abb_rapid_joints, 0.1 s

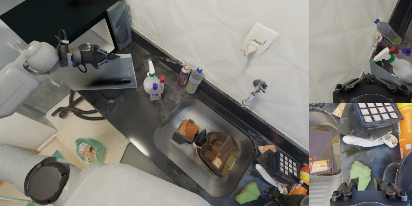R joints -67 -65 -24 126 144 -22 -6, 213 -511 119, 10 -9 -99, -39 -92 5, 36. L joints 150 -3 -132 -115 -32 9 44, 496 287 324, 67 -54 -51, -70 -22 -68, 0. Camera 123 -26 935, 34 14 -93, 37 -93 0
T_ROB_R: MoveAbsJ [-67.4,-65.4,-23.8,126.0,144.5,-21.5,-6.2], vmax, fine, tool0;
T_ROB_R: g_MoveTo 36.4;
T_ROB_L: MoveAbsJ [150.4,-3.3,-132.3,-114.7,-32.3,9.0,44.2], vmax, fine, tool0;
T_ROB_L: g_MoveTo 0.0;

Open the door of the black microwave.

T_ROB_R: g_MoveTo 35.7;
T_ROB_L: MoveAbsJ [150.7,-5.3,-131.9,-116.7,-33.2,8.4,44.6], vmax, fine, tool0;
